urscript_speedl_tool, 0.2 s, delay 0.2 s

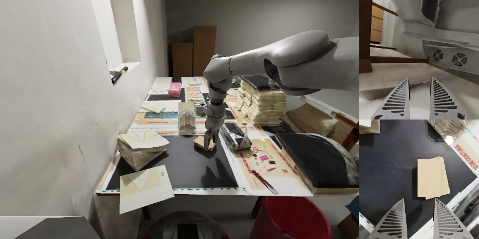R 155 500 581, -1 100 0, 69 1 73, 69. L -219 740 90, -8 65 76, 20 75 -62, 53. Base. Camera 576, -1 51 86, 100 1 0

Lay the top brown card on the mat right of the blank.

speedl(in_tool([0.000, 0.000, 0.000, 0.00, 0.00, 0.00]), a=5) # right
rq_move(111) # right
speedl(in_tool([0.000, 0.000, 0.000, 0.00, 0.00, 0.00]), a=5) # left
rq_move(140) # left
set_base([0.044, 0.023, 0.00])
